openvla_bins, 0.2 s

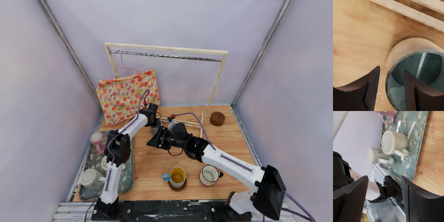R -72 164 663, -82 -3 58, 53 37 76, 51. L -120 100 983, -11 14 98, 99 -7 12, 37. Camera 873, -3 -66 -75

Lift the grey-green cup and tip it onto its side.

128 128 128 128 128 128 199 128 128 128 128 129 128 0
